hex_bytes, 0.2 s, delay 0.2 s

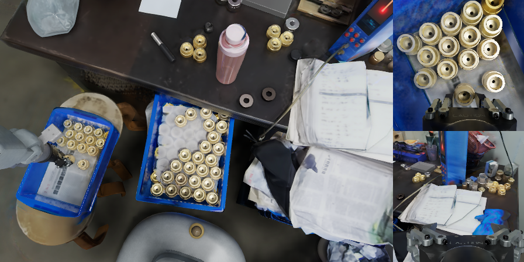R 526 536 -15, -2 59 81, 100 -2 4, 101. L -491 1045 138, -1 100 0, 74 0 -67, 40. Camera 1062, 0 97 23, 100 0 0

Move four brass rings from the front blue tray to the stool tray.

80080080080080080000080A801802800800800AEF
